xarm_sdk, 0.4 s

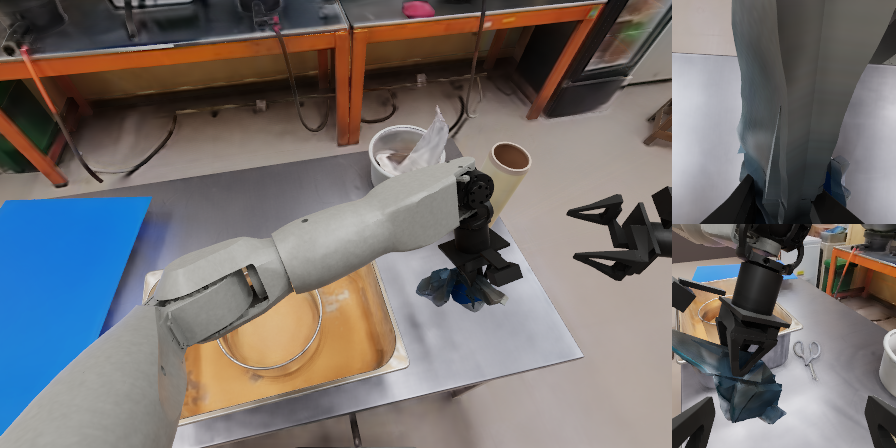R 478 -362 343, 24 95 -20, 97 -25 0, 89. L 437 -208 240, -39 -27 -88, -31 94 -15, 25. Base. Head 0 55. Camera 161 59 832, 57 0 -82, 0 -100 -1
right.set_servo_cartesian([478.3, -362.0, 343.0, -179.1, -78.2, 75.0])
right.set_gripper_position(841)
left.set_servo_cartesian([437.3, -207.9, 240.3, -170.1, -27.1, -166.3])
left.set_gripper_position(236)
base.move(0.0, 0.0, 0.0)
head.move(0.0, 55.5)

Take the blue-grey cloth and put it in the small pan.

right.set_servo_cartesian([478.3, -361.9, 343.0, -179.2, -78.2, 75.1])
right.set_gripper_position(840)
left.set_servo_cartesian([446.8, -208.1, 279.0, -173.2, -39.2, -152.4])
left.set_gripper_position(0)
